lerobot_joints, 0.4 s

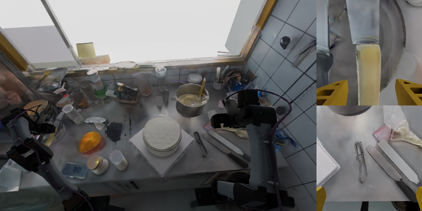R joints -14 76 97 -84 -7 -11, 267 -386 314, 47 1 -88, -1 -100 -1, 93. L joints 42 140 140 -77 10 36, 408 659 127, 28 1 -96, 8 -100 1, 47. Camera -75 -54 880, 65 -2 -76, -7 -100 -3
{"right_j1.pos": -13.8, "right_j2.pos": 75.9, "right_j3.pos": 97.0, "right_j4.pos": -84.0, "right_j5.pos": -6.6, "right_j6.pos": -11.3, "right_grip.pos": 100, "left_j1.pos": 41.5, "left_j2.pos": 139.7, "left_j3.pos": 139.5, "left_j4.pos": -77.2, "left_j5.pos": 10.1, "left_j6.pos": 35.6, "left_grip.pos": 51}

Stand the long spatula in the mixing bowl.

{"right_j1.pos": -13.8, "right_j2.pos": 75.9, "right_j3.pos": 97.0, "right_j4.pos": -84.0, "right_j5.pos": -6.6, "right_j6.pos": -11.3, "right_grip.pos": 100, "left_j1.pos": 43.0, "left_j2.pos": 123.8, "left_j3.pos": 123.1, "left_j4.pos": -76.1, "left_j5.pos": 11.0, "left_j6.pos": 37.7, "left_grip.pos": 51}
